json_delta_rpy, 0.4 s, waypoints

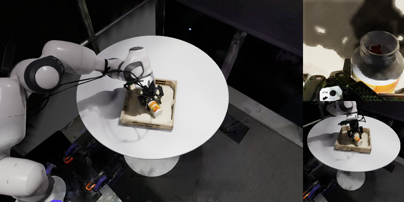R 653 -40 27, -9 -44 -90, 98 -20 0, 75. Camera 198 -454 1017, 40 38 -84, 69 -72 0

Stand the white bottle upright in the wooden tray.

{"arm": {"position": {"x": -2.1, "y": 1.0, "z": 1.2}, "rotation": {"roll": 0.4, "pitch": 0.2, "yaw": 0.0}, "grip": 0.39}}
